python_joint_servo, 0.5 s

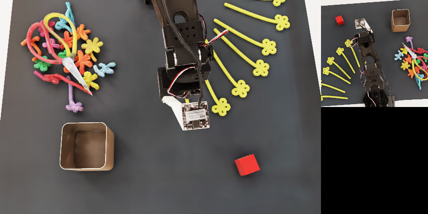R joints -11 20 -1 68 90, 228 50 32, 6 1 -100, 15 -99 0, 18. Camera 385 14 561, -24 -1 -97, -4 100 0
arm.servo_j([-0.187, 0.352, -0.017, 1.190, 1.567])
arm.gripper.move(0.018)

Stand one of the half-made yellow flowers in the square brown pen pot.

arm.servo_j([-0.243, 0.571, -0.162, 1.175, 1.579])
arm.gripper.move(0.001)
